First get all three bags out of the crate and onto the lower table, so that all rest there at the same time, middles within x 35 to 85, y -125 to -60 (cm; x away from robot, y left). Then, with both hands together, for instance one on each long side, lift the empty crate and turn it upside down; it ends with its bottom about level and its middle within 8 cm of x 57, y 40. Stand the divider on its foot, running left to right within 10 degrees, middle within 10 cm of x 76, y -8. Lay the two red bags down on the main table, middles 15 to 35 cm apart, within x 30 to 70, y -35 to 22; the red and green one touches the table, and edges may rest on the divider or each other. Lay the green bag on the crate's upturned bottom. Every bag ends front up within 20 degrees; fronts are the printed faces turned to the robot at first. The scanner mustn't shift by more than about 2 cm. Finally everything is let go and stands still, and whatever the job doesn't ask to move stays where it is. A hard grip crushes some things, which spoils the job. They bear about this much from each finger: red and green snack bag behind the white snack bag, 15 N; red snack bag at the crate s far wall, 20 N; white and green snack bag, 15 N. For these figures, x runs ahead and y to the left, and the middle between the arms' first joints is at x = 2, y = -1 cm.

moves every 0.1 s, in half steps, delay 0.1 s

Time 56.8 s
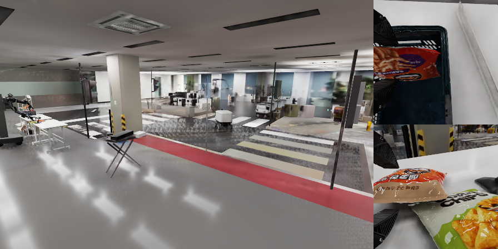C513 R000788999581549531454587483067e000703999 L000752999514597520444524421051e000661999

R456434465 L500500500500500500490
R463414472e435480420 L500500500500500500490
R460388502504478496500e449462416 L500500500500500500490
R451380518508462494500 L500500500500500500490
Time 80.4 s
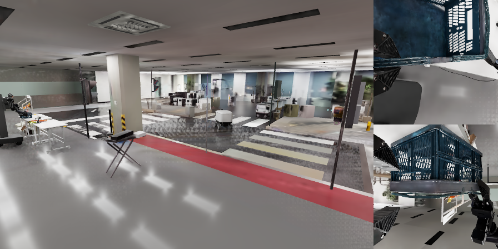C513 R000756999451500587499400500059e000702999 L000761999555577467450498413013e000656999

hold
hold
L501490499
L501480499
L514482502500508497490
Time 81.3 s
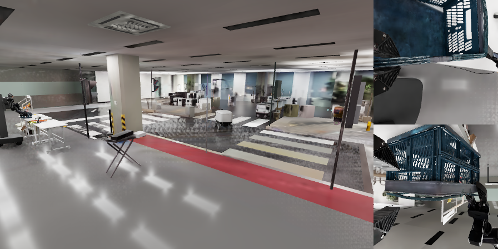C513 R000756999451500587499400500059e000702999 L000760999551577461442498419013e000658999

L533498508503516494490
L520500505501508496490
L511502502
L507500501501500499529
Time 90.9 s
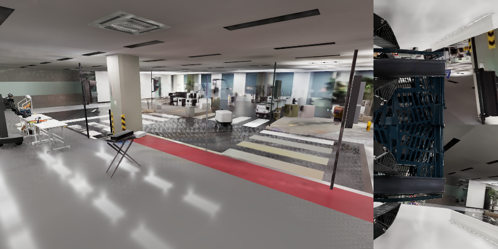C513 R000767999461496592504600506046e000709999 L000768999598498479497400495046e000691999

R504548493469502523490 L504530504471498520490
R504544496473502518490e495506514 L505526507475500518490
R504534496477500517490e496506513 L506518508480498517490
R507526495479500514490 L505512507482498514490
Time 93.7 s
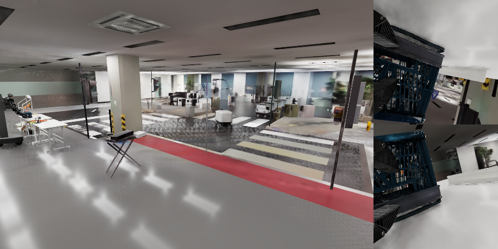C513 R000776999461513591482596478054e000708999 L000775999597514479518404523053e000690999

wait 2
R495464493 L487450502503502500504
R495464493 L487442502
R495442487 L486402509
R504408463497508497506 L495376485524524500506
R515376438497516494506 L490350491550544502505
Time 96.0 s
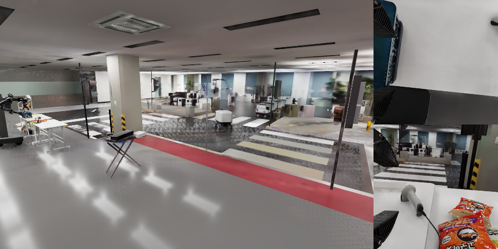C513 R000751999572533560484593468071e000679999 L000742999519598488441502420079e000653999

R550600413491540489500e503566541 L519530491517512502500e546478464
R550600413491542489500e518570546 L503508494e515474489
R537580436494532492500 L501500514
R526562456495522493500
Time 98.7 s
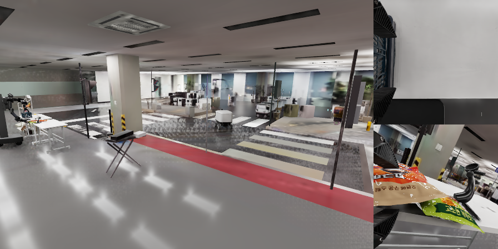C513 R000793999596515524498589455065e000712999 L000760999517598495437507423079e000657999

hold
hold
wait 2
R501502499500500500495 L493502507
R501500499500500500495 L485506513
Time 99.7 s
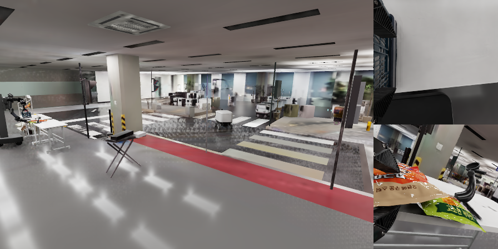C513 R000793999596515525497590456052e000712999 L000761999517598492425508434079e000654999

R499502499500500500490 L310500522500570503500
R499502501500500500490 L311500539500572503500
R499502501500500500490 L346502574502556504500
R500502500500500500490 L378502589502538507500
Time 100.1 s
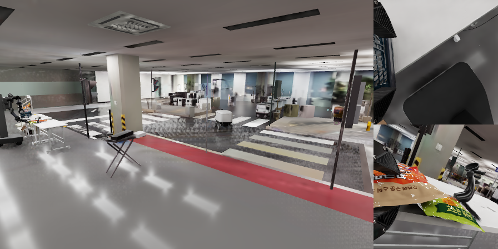C513 R000793999596515524498590456047e000712999 L000761999512598484403509479079e000641999

R503494494500500500495 L436502604503516503500e411462506
R505488488500500500495 L473502605e431484502
R509480481500500497495 L494500605
R512474481501500496505 L495498606
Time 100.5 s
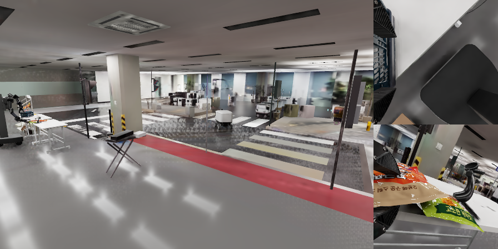C513 R000793999596515524497589455047e000712999 L000761999508598483400506492079e000632999

R513462485502500491500 L495500609
R513454485504500490500 L494500608
R511438485503500484500 L494500608
R509426487503500481500 L494500608
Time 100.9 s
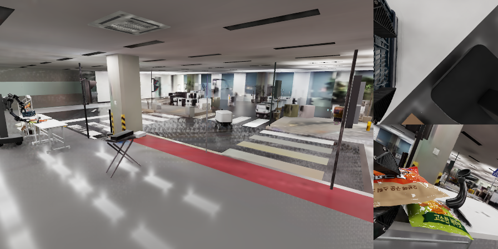C513 R000785999596510525502590457047e000710999 L000761999508598483401507492079e000632999

R507418490505500483500 L496500599
R505414491505500483500 L494500589e493520502
R503448494502500491500 L496500567e493518502
R500482497 L501500552
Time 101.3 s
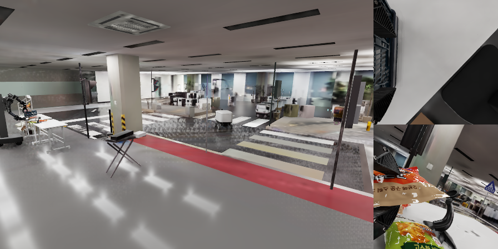C513 R000771999597499525512590459047e000708999 L000761999508598484401506492079e000634999

R500496500 L502488515
L504478490
L507432466
L506394457
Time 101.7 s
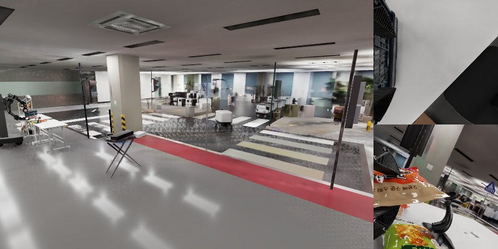C513 R000770999597499525512591459047e000708999 L000755999507598484401505491079e000633999

L478388488509486487500
L437402516517472478500e300520432
L417412520517464478500e265622390
L433410512516464474500
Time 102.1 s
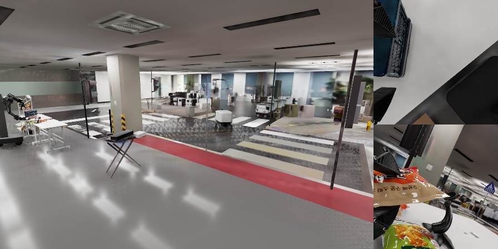C513 R000769999597498525512591459047e000708999 L000735999517598497404516476079e000639999

L439404517517464469500e374748315
L429396528521460468500e424692313
L413392537525456469500e452616330
L412400534524460473500
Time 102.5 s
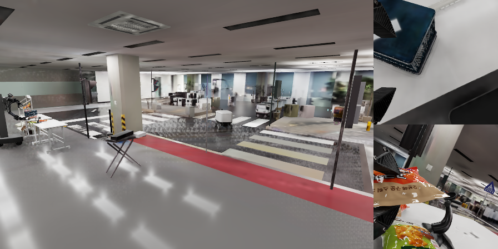C513 R000769999597498525512591459047e000708999 L000717999535592516419538456079e000672999

L432424525516470482500
L450444519512478487500e490508440
L476470511507490493500e490494469
L490490505
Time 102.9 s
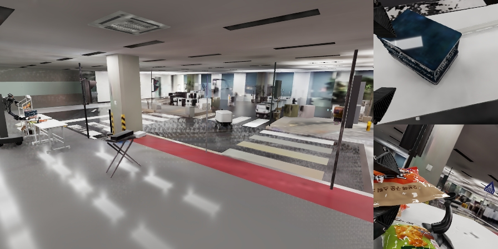C513 R000769999597498525512591459047e000708999 L000706999540587529431549447079e000679999

L499496501
hold
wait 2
R484460512501496501500
R469422526503490506500
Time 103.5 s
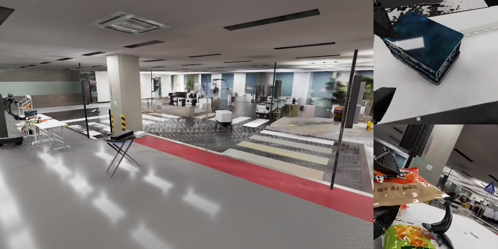C513 R000768999597499525512591460047e000707999 L000706999540587530431550448079e000679999

R446384551503484508500
R431368567503482511500
R412392603506482511500
R404426624505482513500
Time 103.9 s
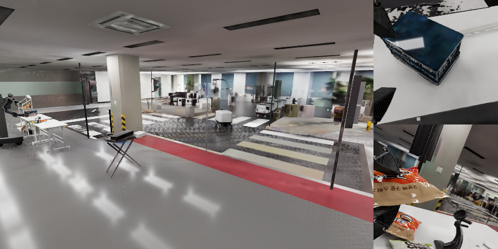C513 R000744999594506535508593463047e000696999 L000706999540587530431550447079e000679999

R397464644506480514500
R399480646506482511500
R400494649506482514500
R401496651508482515500e500510508
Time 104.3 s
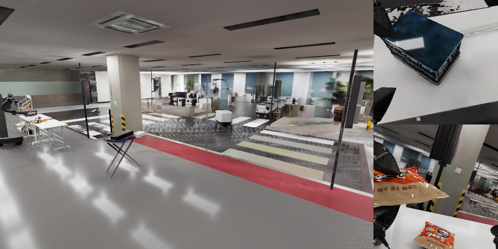C513 R000740999587513547504594466047e000693999 L000706999540587530431550447079e000679999

R402498649508482515500e511518515
R396504654506480514500
R395514648506482514500
R394524644508482515500e505544548
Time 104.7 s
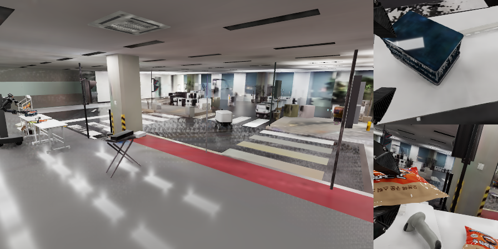C513 R000741999581519556499595469047e000697999 L000706999540587530431550447079e000679999

R393538638508482515500e512544552
R389548637506482514500
R389558631506482514500
R390562627505482515500e508542572
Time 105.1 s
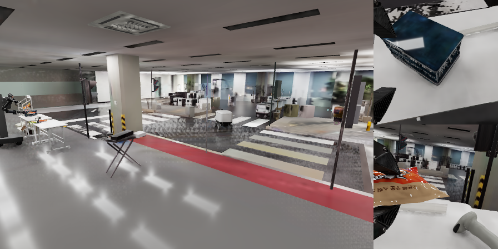C513 R000749999571523566493596473047e000706999 L000706999540587530431550447079e000679999

R391564626504482514500e515540576
R389560631505480513500
R387562630505482513500
R390562627505482513500
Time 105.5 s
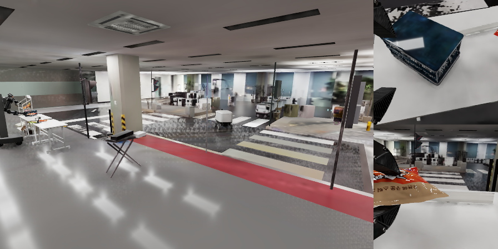C513 R000763999561528575487596475047e000713999 L000706999540587530431550447079e000679999

R433570577496488513500e522520568
R477578525488496511500e536514538
R501564501485498508500
R494548503488496508500
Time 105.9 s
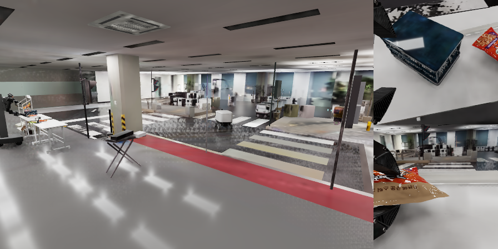C513 R000779999553538576478593469047e000717999 L000706999540587530431550447079e000679999

R497526503494498503500
R499518501e530504508
R497502503500500500522e537504504
R496488504500496497522
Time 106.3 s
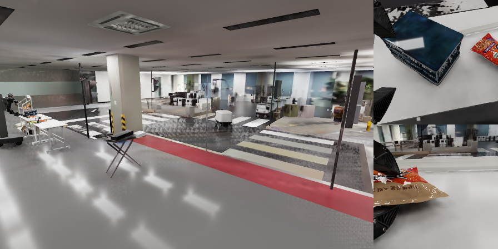C513 R000783999553541574476591467050e000718999 L000706999540587530431550447079e000679999

R492490500500496500517
R494498492500498500507
R487502469e523498478
R482502451e525496463
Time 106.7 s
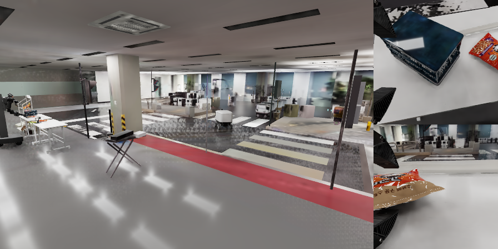C513 R000782999552540575477591467067e000718999 L000706999540587530431550447079e000679999

R475496442
R470494435
R471470431
R476440435
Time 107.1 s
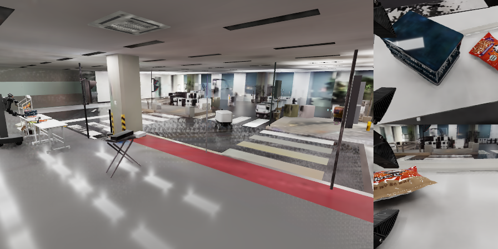C513 R000779999552540575478592467067e000715999 L000706999540587530431550447079e000679999

R499396442500508503500e517476434
R523368445499516504500e516478447
R547366440502518504500
R563388422500518506500
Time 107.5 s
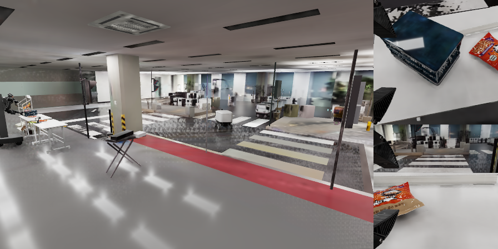C513 R000755999559541569473591468067e000710999 L000706999540587530431550447079e000679999

R587428404499518504500
R605452396499520504500
R614474390497520503500e546438426
R615484391499518501500e543430429
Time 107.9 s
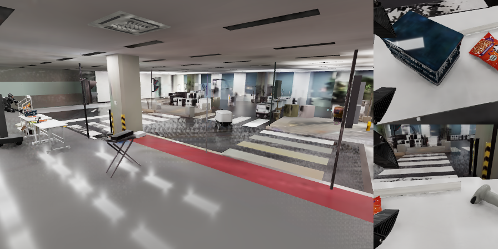C513 R000744999567544560466590472067e000700999 L000706999540587530431550447079e000679999

R616490387496518502500
R618486388497520500500
R619484389497520500500
R619486389497518500500
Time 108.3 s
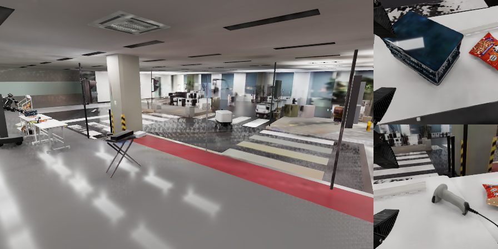C513 R000744999573548549459588476067e000685999 L000706999540587530431550447079e000679999

R622484389499518499500e474434455
R623488382496520499500e459452465
R617506371494522500500
R608518369496522502500
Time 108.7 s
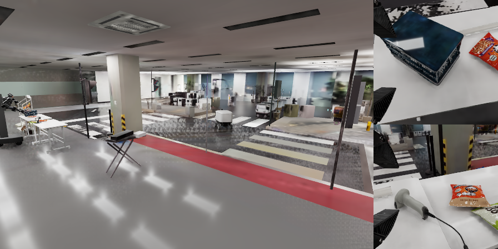C513 R000743999578549538455587481067e000675999 L000706999540587530431550447079e000679999

R593540365496522502500
R583554364496520499500e472514501
R563576365496520502500e475526510
R552586366497522503500
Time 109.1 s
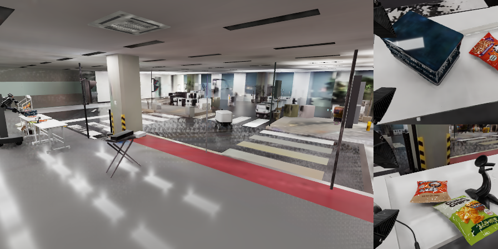C513 R000754999583550526452586486067e000676999 L000706999540587530431550447079e000679999

R545594370497520503500
R541596372496520504500
R529580397496516504500
R523556427497512503500e509530519
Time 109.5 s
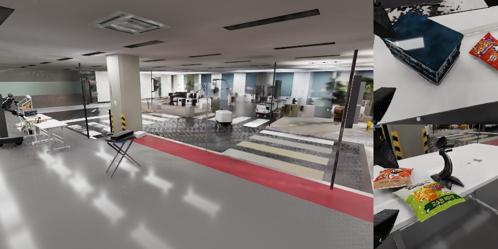C513 R000770999584552514449585492067e000681999 L000706999540587530431550447079e000679999

R513528468e502520513
R502512491
R499502504
R496502502
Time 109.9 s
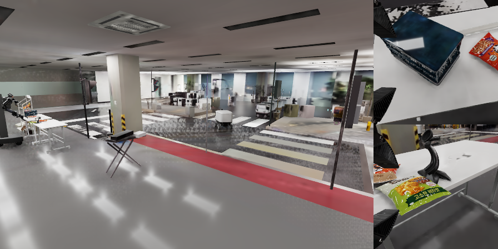C513 R000775999584553510448585493067e000685999 L000706999540587530431550447079e000679999

R496504502
R497504503
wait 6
R513538506501506493500
R523578513501512487500
R531596517504508487500
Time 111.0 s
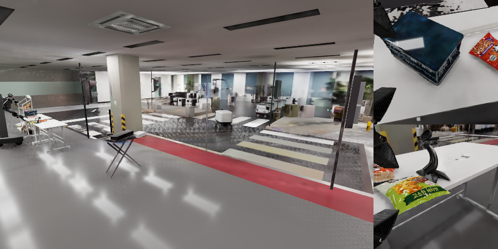C513 R000780999586550508451587494068e000689999 L000706999540587530431550447079e000679999

R539588514503502484500
R554560503501502487500
R564542504
R571516505500502497495
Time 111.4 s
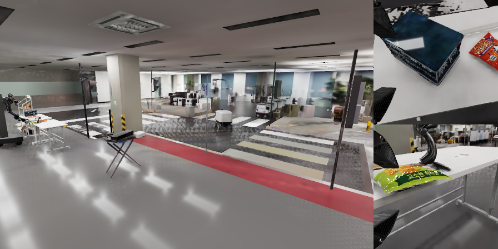C513 R000796999590542508458591497068e000702999 L000706999540587530431550447079e000679999

R568502502500502497495
R547500502500500497492
R535496500499500499494
R517500499
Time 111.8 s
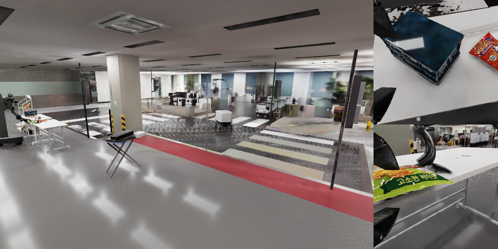C513 R000798999591541507459591497061e000704999 L000706999540587530431550447079e000679999

R508496500
hold
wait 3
R501498499500500500495
R501500499500500500495
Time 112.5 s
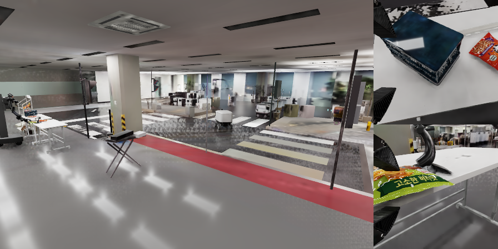C513 R000797999591541507459591497058e000703999 L000706999540587530431550447079e000679999

R501500499501500499490
R500500500501500499490
R500500500500500500490
R499502501500500500490
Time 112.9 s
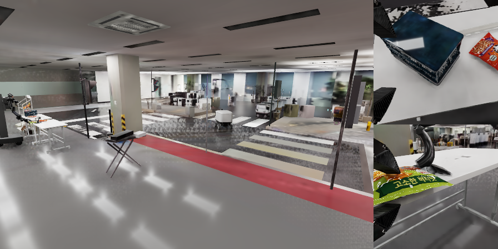C513 R000797999591540507460592497048e000703999 L000706999540587530431550447079e000679999

R497502500500500500490
R497504500499500501490
R496504502499500501490
R497504500500500500495
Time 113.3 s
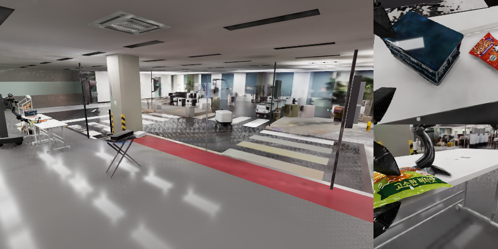C513 R000797999591540507460592497044e000703999 L000706999540587530431550447079e000679999

R497504500500500500495
R493500496500500500495
R488494492500500500505
R478492483
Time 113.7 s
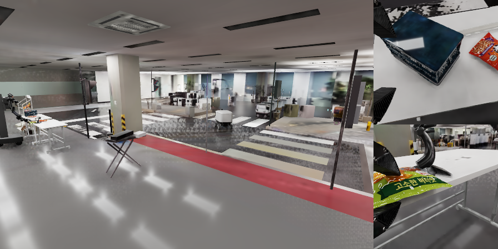C513 R000797999591540507460592497044e000703999 L000706999540587530431550447079e000679999

R473488476
R472480472
R472472472500500494500
R478450477501500487500
